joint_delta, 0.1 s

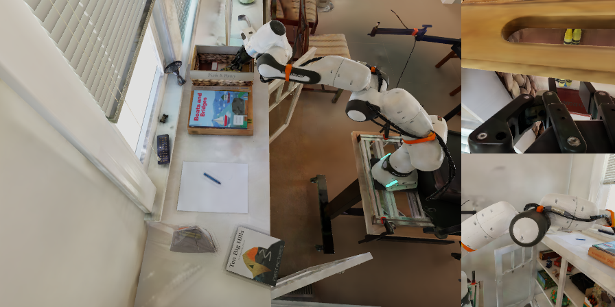R joints -20 55 -12 -44 14 133 -26, 833 -396 66, 51 -23 -83, 13 97 -18, 30. Camera 763 595 1024, 4 -46 -89, -100 -9 1

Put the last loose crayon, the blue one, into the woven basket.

R502452496474499477496500
